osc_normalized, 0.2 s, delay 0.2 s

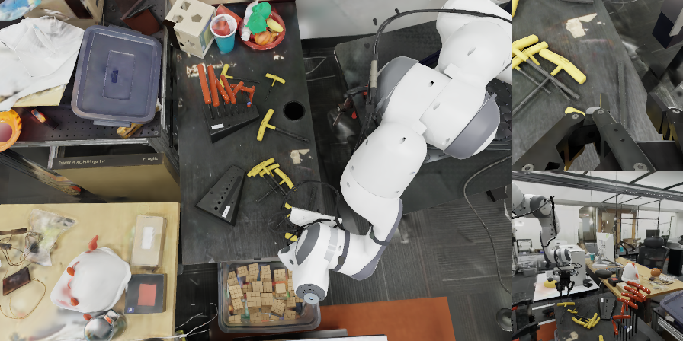R 424 203 128, -32 -61 -72, -87 49 -4, 40. Camera 646 347 1272, -8 -27 -96, -96 28 0

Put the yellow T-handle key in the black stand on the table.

[0.000, -0.002, -0.004, 0.003, 0.006, 0.005, 0.09]
